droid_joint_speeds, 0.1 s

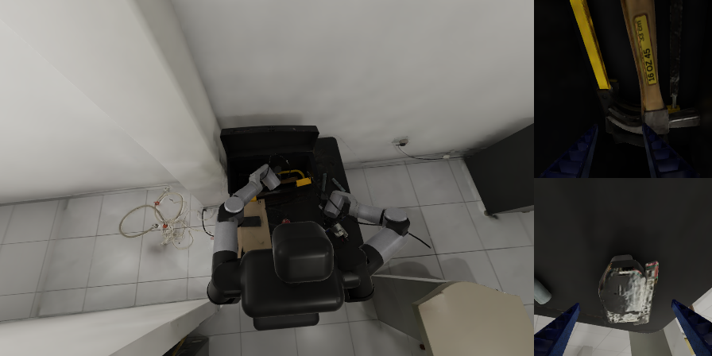R joints -48 -68 72 -109 -67 79 -62, 217 -326 68, -18 -16 -97, 49 -87 5, 102. L joints -79 17 -77 -45 56 67 129, 531 91 100, 32 15 -94, -95 12 -30, 50. Camera 49 56 1369, 35 -1 -94, -9 -100 -2

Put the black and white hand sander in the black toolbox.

[0.04, 0.03, 0.03, 0.05, 0.05, -0.05, -0.01, 0.00, 0.00, 0.00, 0.00, 0.00, 0.00, 0.00, 0.00, 0.50]
